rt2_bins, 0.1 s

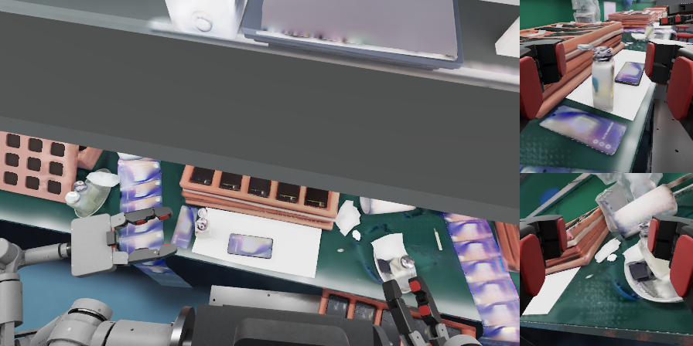R 209 -400 135, 95 28 -9, 21 -85 -49, 106. L 306 353 146, 32 -94 -13, -95 -31 -6, 106. Camera 79 54 1171, 41 2 -91, 9 -100 2

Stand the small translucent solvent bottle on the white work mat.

0 129 123 128 120 126 131 0 128 128 128 128 128 128 1
